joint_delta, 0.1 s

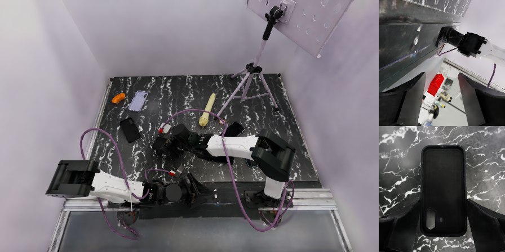R joints 62 106 65 3 -3 0, 223 127 68, 32 71 -63, 90 -43 -2, 75. L joints -93 68 11 29 -18 -114, 5 -28 83, 27 -85 -44, 38 -33 87, 54. Camera -122 23 851, 51 2 -86, 0 -100 -2

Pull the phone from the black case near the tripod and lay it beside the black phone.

R520565603493472477459 L504497495509493499501
